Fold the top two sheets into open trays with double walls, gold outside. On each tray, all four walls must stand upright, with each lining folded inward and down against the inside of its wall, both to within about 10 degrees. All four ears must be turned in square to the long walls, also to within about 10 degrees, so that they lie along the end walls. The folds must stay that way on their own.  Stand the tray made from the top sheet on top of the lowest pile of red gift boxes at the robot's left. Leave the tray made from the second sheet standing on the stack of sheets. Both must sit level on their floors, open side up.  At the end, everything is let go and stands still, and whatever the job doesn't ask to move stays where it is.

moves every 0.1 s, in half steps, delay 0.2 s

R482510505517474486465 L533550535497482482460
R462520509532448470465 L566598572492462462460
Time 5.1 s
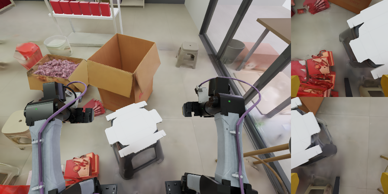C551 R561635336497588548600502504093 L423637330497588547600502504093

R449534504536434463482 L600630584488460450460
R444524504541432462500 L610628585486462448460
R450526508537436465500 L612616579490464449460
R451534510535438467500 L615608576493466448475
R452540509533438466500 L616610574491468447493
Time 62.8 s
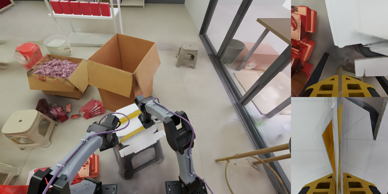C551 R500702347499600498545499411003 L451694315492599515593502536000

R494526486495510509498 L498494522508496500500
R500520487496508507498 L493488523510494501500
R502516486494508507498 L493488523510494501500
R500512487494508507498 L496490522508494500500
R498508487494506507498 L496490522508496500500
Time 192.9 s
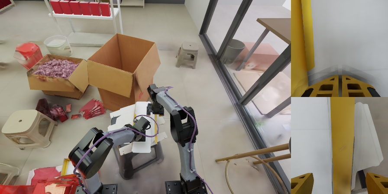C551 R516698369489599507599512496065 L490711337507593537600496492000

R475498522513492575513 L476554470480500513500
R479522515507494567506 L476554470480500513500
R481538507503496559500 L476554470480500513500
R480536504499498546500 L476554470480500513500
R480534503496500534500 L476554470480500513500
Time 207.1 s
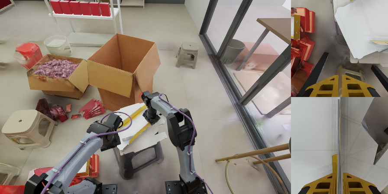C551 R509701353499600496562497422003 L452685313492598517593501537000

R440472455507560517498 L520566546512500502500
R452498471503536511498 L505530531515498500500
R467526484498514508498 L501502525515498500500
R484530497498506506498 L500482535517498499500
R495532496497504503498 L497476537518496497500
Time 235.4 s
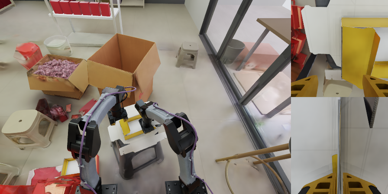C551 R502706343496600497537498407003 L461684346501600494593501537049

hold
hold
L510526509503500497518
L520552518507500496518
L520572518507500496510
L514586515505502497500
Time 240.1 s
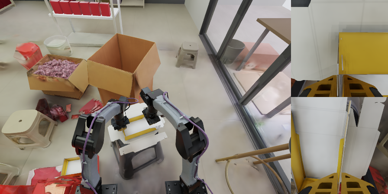C551 R511680346495600502552504415000 L464704347501600494594501533003

R555502527532398483500 L524520532489520503498
R557496534534400485500 L525514535491518502498
R556492536536400486500 L514520523495510503498
R555494533536400486500 L502534507495504503498
R547496531537398488500 L492538491491500503498
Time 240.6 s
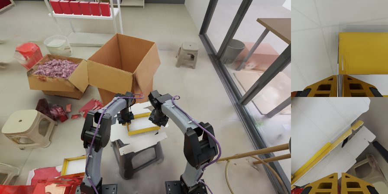C551 R521684344498600508591505459000 L471705356501600494598500521003

R541496529536396490500 L490542493491498503498
R542494535538406491500 L490538493493498504498
R542494540538416492500 L490536493493498504498
R527532527523452494500 L493518504498496501498
R507570511505482497500 L497502516502494499498
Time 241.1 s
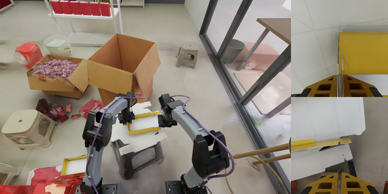C551 R532686343497598518599501513000 L471707355500600493598501520003

R493562508 L497502516
R490538518 L497502516
R490514526510498503500 L497502516
R491506524511498503500 L497502516
R491506522510498503500 L497502516
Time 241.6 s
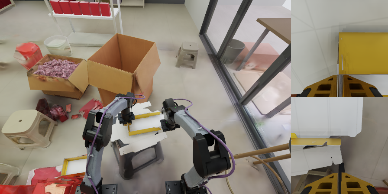C551 R535694342498599516598499519000 L471707355500600493598501520003

R492508519508498502500 L497502516
R494508515506498502500 L496504513
R493508508 L498508508
R496506505 L498510501
L498510501
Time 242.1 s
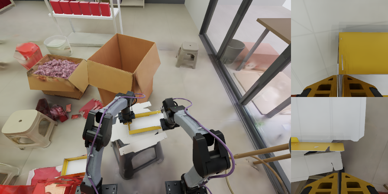C551 R534694345497598519598500520000 L472705357501600495598500520003

L498506501
hold
hold
hold
hold
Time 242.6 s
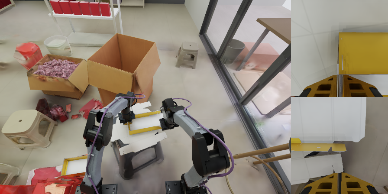C551 R534695345496598520598500520000 L471707357501600494598501522003

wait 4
R496524505506502502500
R492548512510504501500
R501564511506504502500
R507564512504504501500
R507534533506504502500
R502508551508504502500
R497494566506504502500
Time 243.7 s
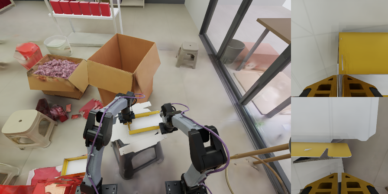C551 R534707343497598517598500521000 L471707357501600494598501522003

R491486579504504501500
R474482582502504499500
R466482571
R474484544499506496500
R473484527499506496500
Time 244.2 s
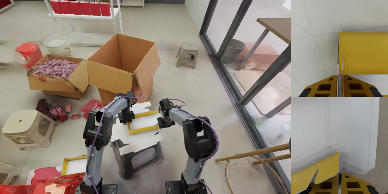C551 R531707358496598520598500520000 L471707357501600494598500522003

R473484519500506494500
R477484522500508494500
R479484521502506494500
R485486514502506494500
R490488512500506494500
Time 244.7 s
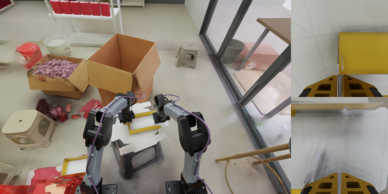C551 R524706363495598521598501520000 L471707357501600494597500522003

R493488510500506492500
R494492505500504494500
R496496499499504496500
R495500494499502496500
R496502493
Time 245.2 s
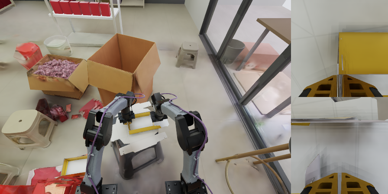C551 R520705364494598521598501521000 L471707357501600494597500522003

R498502493
R502502494
R506502493
R506502493497504497500
R506502493
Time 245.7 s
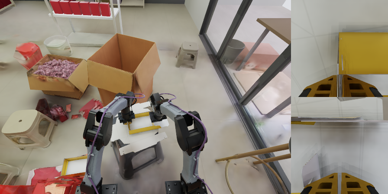C551 R519705364494598521598501522000 L471707357501600494598500522003

R506502495
R505502497
R505502497
R505502497
R503502497
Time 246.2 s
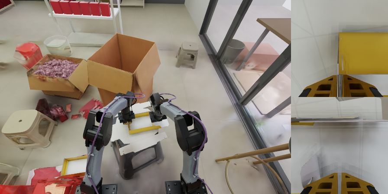C551 R519705364495598521598501520000 L471707357501600494598500522003

hold
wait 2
R521502519503496503500
R542502535507492506500
R553528532505494506500
R559554526501498504500
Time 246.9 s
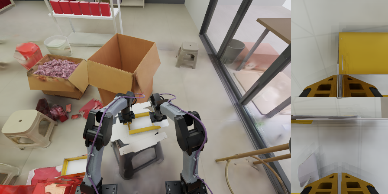C551 R522706364496598520598500521000 L471707357501600494598500522003

R535552508496498505500
R516540496494496505500
R502454499496496505500
R502394499494496505500
R480374540497496511500
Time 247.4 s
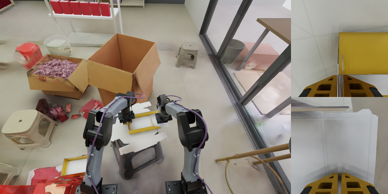C551 R530712364498599516598499519000 L471707357501600494598500522003

R459372582503494518500
R445400636525494541500
R440450659537494559500
R456506656537498565500
R465522673545504568500
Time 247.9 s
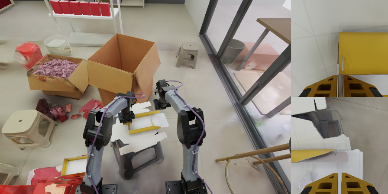C551 R524692382487596525598508520000 L471707357501600494598500522003

R444534659546506562500
R420538643546504555500
R433548586533500537500
R453556540519496520500
R469526520514494510500
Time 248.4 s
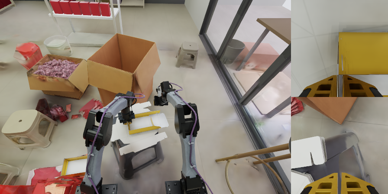C551 R520711403465586537594531515000 L471707357501600494598500522003

R480504519511496505500
R484488526513498506500
R486482527515498506500
R488482528515498506500
R490482528515498506500
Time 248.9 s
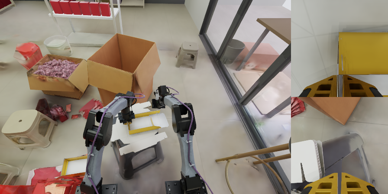C551 R517717401465586536594532515000 L471707357501600494598500522003

R490482526513498506500
R491484522511498505500
R490488518509498505500
R492490514507498506500
R493492508505498506500
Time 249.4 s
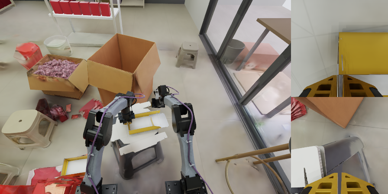C551 R517716404464585539593532516000 L471707357501600494598500522003

R494494505
R495494503
R498496501
R498496501
R498496501
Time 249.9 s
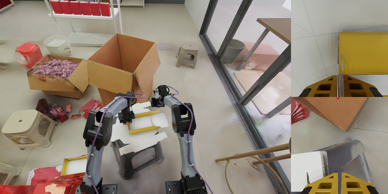C551 R516716405463583541593533517000 L471707357501600494598500522003

R498496501
R498496501
R498496501
hold
hold
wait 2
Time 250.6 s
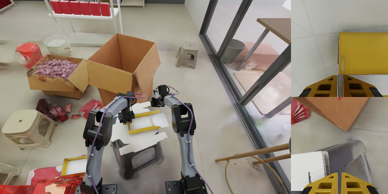C551 R516715405462583541592534518000 L471707357501600494598500522003

R492500500
R483500501
R474500503
R468500503
R467506499
R471512493
R474518490495500494500
R474520490495500494500
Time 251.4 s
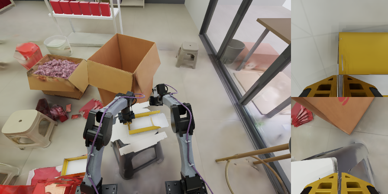C551 R512713407460581543592535518000 L471707357501600494598500522003

R476522489493500494500
R477524487493500494500
R486526485493500494500
R496526484492502493500
R504526487492502491500
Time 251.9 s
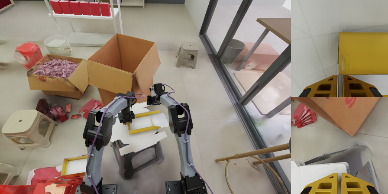C551 R506712408459580543591536520000 L471707357501600494598500522003

R506526487492502491500
R506526487492502491500
R508526486492502491500
R508526486492502491500
R508526486492502491500
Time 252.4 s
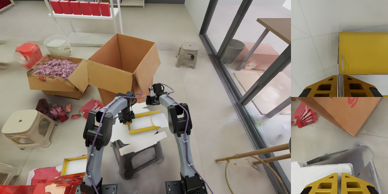C551 R506712408459580543591536520000 L471707357501600494598500522003

R506524485492502493500
R506524485492502493500
R506524485493502496500
R506522487493502496500
R506522487493502496500
R514502475484494506500
R521482465475488515500
R545488474469486528500
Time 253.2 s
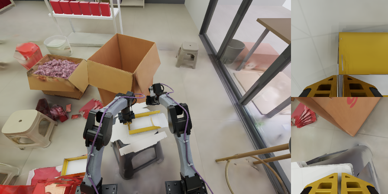C551 R506712408460581543591535520000 L471707357501600494598500522003

R563494485470486539500
R567514507478492537500
R556534515488498528500
R516546503493498517500
R478534496500496508500
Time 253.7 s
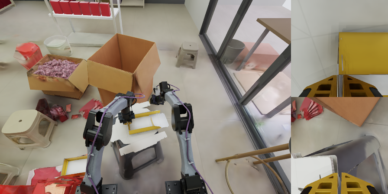C551 R517717407448580529585550514000 L471707357501600494598500522003

R458478502510494507500
R459442513517496507500
R470440522519500508500
R481438530519502506500
R476438530519502508500
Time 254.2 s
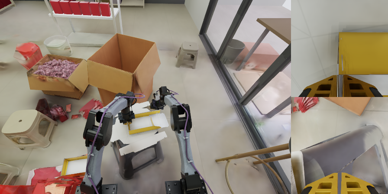C551 R513726403448582522585551512000 L471707357501600494598500522003

R470440531521500508500
R464440531521498508500
R461442532521498508500
R462444530520498510500
R463446526518496510500
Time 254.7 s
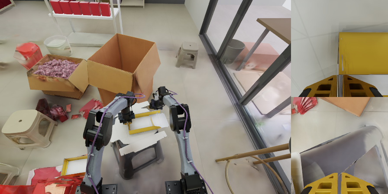C551 R511726404449583524586550510000 L471707357501600494598500522003

R463446520516494511500
R462448516514494510500
R464448516514494510500
R468448517514494510500
R470448518514494510500
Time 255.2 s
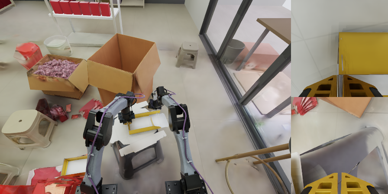C551 R509726404450583524586549511000 L471707357501600494598500522003

R472448517513496512500
R474448517513496512500
R474448517513496512500
R476450518513496512500
R478452517512496510500
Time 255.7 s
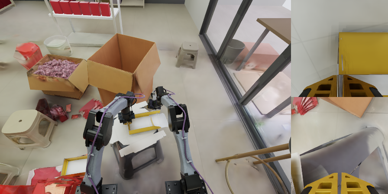C551 R508726404450583525586549511000 L471707357501600494598500522003

R483454514510496509500
R490456514510496507500
R496460513508498507500
R498464512507498504500
R500468513508500502500
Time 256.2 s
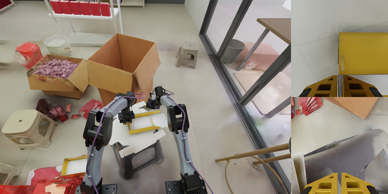C551 R505724405446581525584552513000 L471707357501600494598500522003

R503476511
R507490506
R510510501
R514528496495502494500
R514532494493502494500
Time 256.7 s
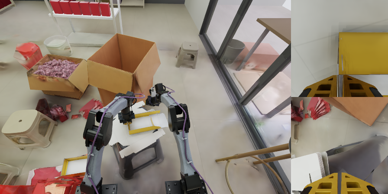C551 R503716407443577529582554518000 L471707357501600494598500522003

R514532496493502494500
R512530495493502494500
R512530495493502494500
R513534491493502494500
R511534491493502494500
R509534490493502496500
